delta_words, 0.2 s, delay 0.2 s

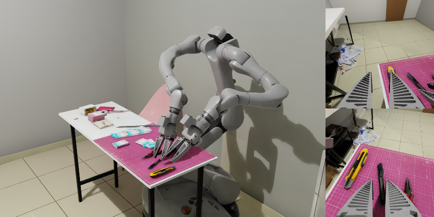R -20 801 1457, -32 82 -47, -81 1 58, 34. L 40 722 1309, -68 66 -32, -43 0 90, 47. Camera 841, 0 34 94, 100 0 0

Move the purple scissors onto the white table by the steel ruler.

R right 29 up 28 away 44 tipaway 2 ccw 2 tipright 1 open 24 L right 0 open 1
